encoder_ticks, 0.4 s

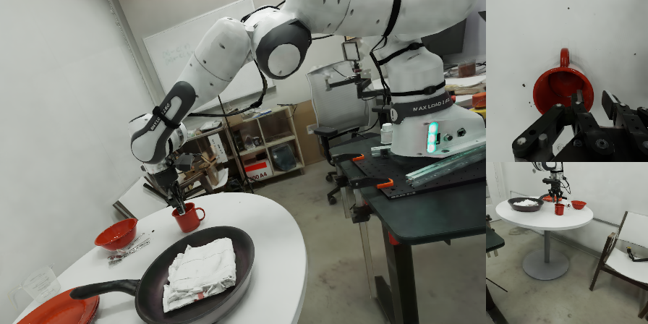R joints 18 70 -34 -61 35 122 -29, 763 -31 101, -1 -4 -100, -24 97 -4, 33. Camera 351 672 445, 19 -93 -31, -95 -10 -30
2255,2844,1660,1353,2443,3435,1721,33

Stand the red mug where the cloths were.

2235,2893,1672,1407,2450,3447,1725,32
